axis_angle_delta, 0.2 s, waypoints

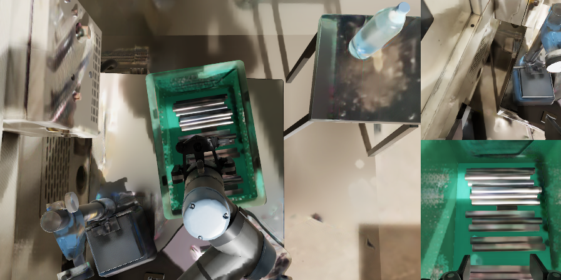R 629 -228 151, 33 -7 -94, -19 -98 1, 68. L 363 225 427, 47 0 -88, 0 -100 0, 88. Camera 572 -242 1020, 11 -2 -99, -34 -94 -2

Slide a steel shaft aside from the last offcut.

right position: 7.7 -3.1 -8.1; rotation: 0.95 -0.27 0.15 0.1; gripper: 6.8
